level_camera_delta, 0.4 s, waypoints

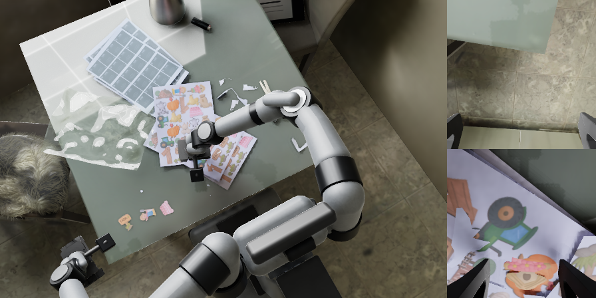R -93 1366 318, 0 100 1, -99 0 -13, 51. L -403 1283 -31, 0 100 0, 59 0 -81, 87. Camera 1391, 0 97 24, 100 0 0

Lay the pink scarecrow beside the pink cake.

R496503504500500500496 L500500500500500500501
